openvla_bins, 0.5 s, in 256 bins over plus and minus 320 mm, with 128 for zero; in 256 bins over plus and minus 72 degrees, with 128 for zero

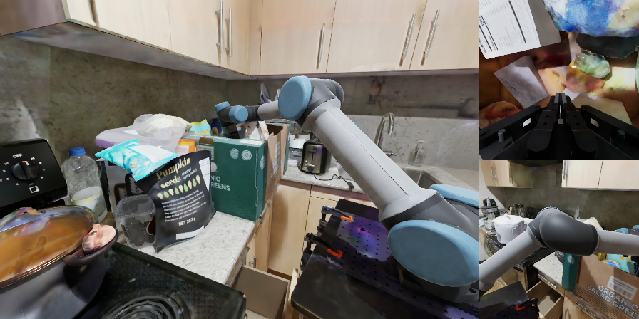R -2 -13 1066, 30 87 40, -94 19 29, 2. Camera 885, 1 -95 -31

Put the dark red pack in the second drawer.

128 129 128 128 128 128 5
